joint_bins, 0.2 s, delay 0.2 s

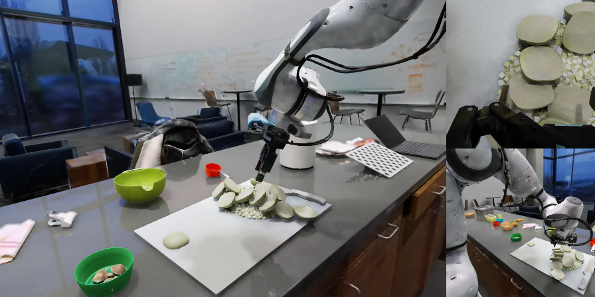R joints -8 4 -6 -130 37 145 95, 575 -93 125, 32 27 -91, 67 -75 1, 88. Camera 51 507 429, 73 -64 -26, -67 -74 -4

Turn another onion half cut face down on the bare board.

125 139 132 131 177 127 85 234
